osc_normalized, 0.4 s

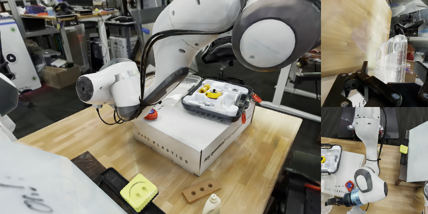R 789 -164 157, 18 -88 -44, 6 -44 90, 84. Camera 276 455 538, 47 -73 -50, -85 -53 -3

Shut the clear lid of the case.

[0.013, -0.060, -0.030, 0.000, 0.000, 0.000, -0.97]
